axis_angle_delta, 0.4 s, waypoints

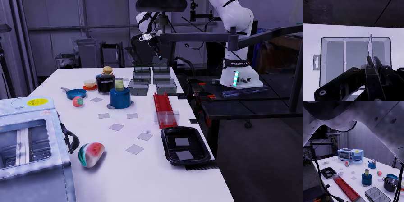R 348 -517 111, -42 -3 -91, -6 100 0, 7. Camera 500 1313 534, -4 -92 -38, -100 5 0

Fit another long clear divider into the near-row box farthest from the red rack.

position: 0.8 0.0 -1.2; rotation: -0.17 0.96 -0.23 4.7; gripper: 0.0
